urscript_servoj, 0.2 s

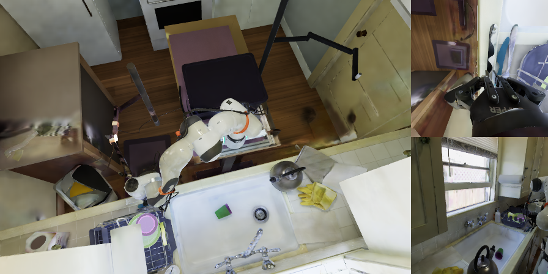R joints -57 43 -12 -102 18 145 8, 248 -608 40, 3 -1 -100, 100 2 3, 17. Camera 508 -296 1552, -35 7 -93, 20 98 0
servoj([-0.9936, 0.7461, -0.2023, -1.7728, 0.3115, 2.5298, 0.1408])
rq_move(206)

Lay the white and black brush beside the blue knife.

servoj([-1.0152, 0.7673, -0.1812, -1.7540, 0.3249, 2.5266, 0.1087])
rq_move(254)
